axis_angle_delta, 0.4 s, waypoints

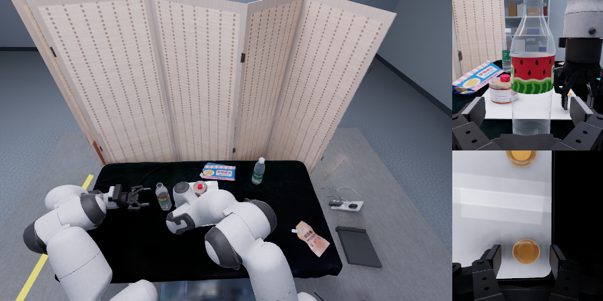R 466 143 28, 0 0 -100, -99 -14 -1, 49. L 545 362 122, 20 -98 -3, -98 -20 0, 85. Camera -60 -49 1156, 69 1 -72, 5 -100 4

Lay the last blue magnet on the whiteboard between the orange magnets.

right position: -0.5 -1.0 1.7; rotation: -0.48 0.78 -0.40 0.2; gripper: 5.0
left gripper: 8.5
